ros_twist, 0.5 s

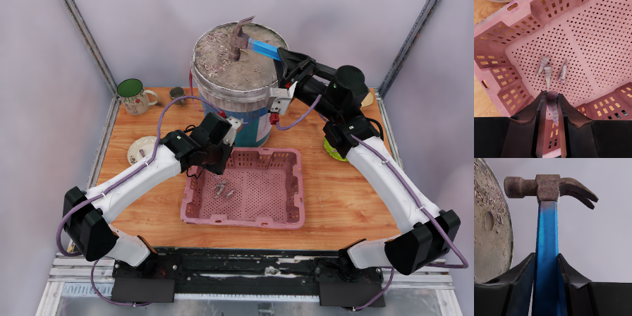R 388 -72 488, 61 78 13, -1 -16 99, 25. L 260 76 196, 46 -30 -83, -51 -86 3, 14. Camera -175 5 968, 51 3 -86, 2 -100 -2

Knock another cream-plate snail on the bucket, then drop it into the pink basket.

right_twist: {linear: {x: -0.001, y: 0.000, z: 0.000}, angular: {x: 0.00, y: 0.00, z: 0.00}}
right_gripper: {position: 0.000}
left_twist: {linear: {x: -0.031, y: 0.019, z: -0.134}, angular: {x: 0.16, y: 0.15, z: -0.07}}
left_gripper: {position: 0.000}
